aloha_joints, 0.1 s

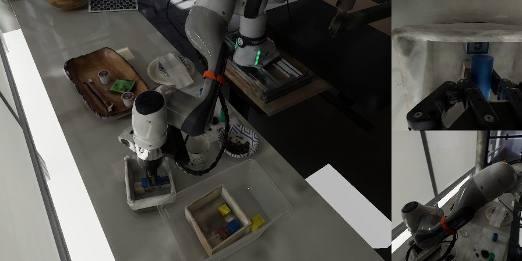R joints 36 57 -9 -69 2 132 46, 679 381 54, 11 -2 -99, 28 96 1, 29. Camera 805 874 871, -33 -56 -76, -86 51 0
[0.630, 0.997, -0.150, -1.210, 0.040, 2.297, 0.806, 0.33]

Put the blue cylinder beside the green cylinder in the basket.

[0.621, 0.999, -0.145, -1.185, 0.022, 2.267, 0.825, 0.00]
